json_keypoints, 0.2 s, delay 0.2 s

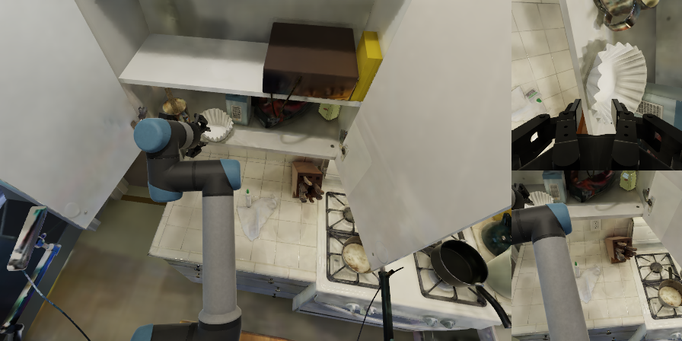R 664 204 555, 65 -12 -75, 73 -15 66, 36. Camera 155 -43 1186, 53 8 -84, 15 -99 0
{"arm": {"points": [586.1, 218.6, 644.5, 643.6, 208.1, 536.1, 684.7, 199.8, 573.0]}}

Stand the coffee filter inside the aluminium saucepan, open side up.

{"arm": {"points": [593.8, 228.1, 641.9, 649.6, 218.4, 532.5, 691.6, 211.0, 568.8]}}
